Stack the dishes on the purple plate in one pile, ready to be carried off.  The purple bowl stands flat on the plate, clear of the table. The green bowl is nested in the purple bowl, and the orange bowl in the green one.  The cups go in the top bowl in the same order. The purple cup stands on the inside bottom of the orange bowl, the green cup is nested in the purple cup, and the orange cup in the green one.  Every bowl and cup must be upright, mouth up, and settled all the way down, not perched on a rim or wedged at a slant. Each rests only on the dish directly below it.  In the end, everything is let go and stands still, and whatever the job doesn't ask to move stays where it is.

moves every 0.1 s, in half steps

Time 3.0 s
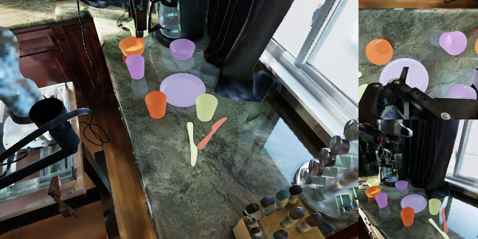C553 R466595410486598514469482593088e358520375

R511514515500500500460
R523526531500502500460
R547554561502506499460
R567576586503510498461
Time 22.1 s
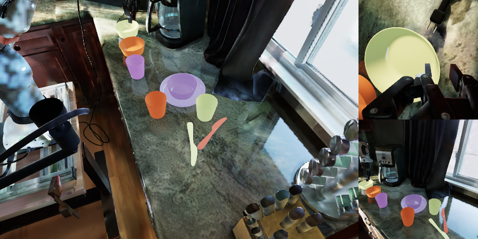C553 R438657532490596475535527590032e405558440

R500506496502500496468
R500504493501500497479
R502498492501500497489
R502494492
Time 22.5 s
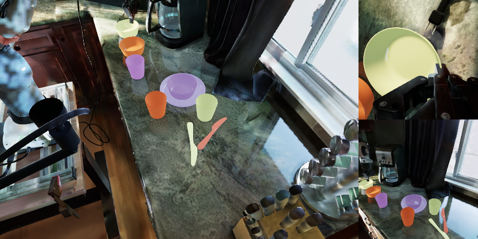C553 R438658533491597476534526590003e404558440

R502496492
R501496495
R502496496
hold
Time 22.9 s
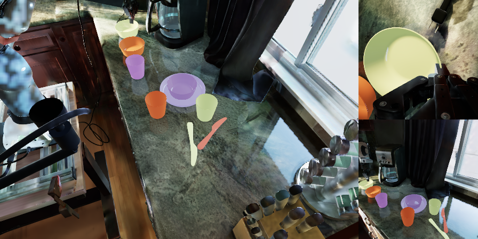C553 R438658531491597476535525590002e404556439

hold
hold
R499478503
R500456504
R497418490
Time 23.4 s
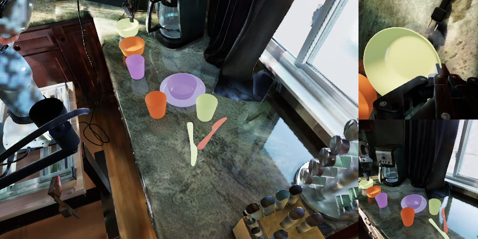C553 R438655532493597477535524590002e404555438

R493390476
R488378433498496504498
R482378394497492506498
R483400352497486506498
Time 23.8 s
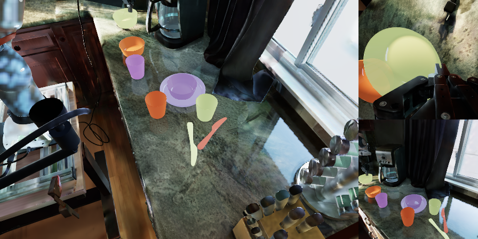C553 R440638525495597477535523591002e400545431

R486420325497482506498
R492442312497478506498
R500458313500476507498
R512472317501474506498
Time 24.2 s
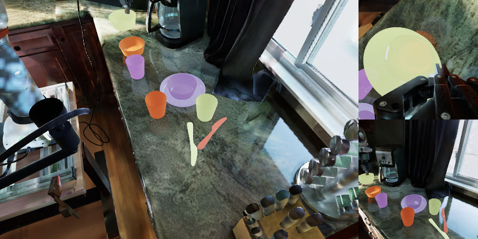C553 R441629503495596474528526592002e393532416

R523478325503472505498
R534484332505470504498
R543486340506468506498
R554490350507468505498
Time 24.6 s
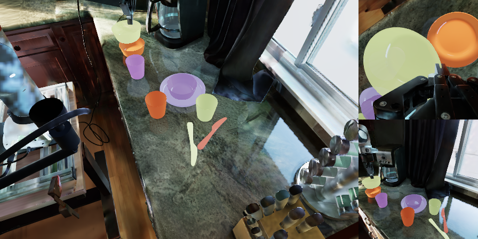C553 R449627473498596472515528595002e382523400

R566494359507468505498
R579498370506468503498
R592500377504466502498
R606504387503468501498
